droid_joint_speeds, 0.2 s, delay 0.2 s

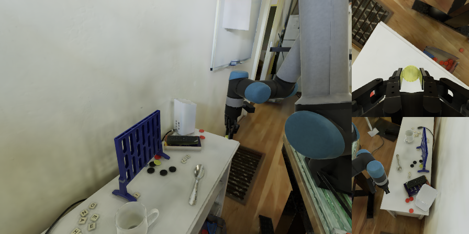R joints -234 -69 140 -160 -90 101, 332 -231 99, -1 0 -100, -42 91 1, 29. Camera 323 548 525, 32 -85 -42, -93 -36 1

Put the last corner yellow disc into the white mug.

[0.25, -0.21, -0.02, 0.24, 0.00, 0.25, 1.00]
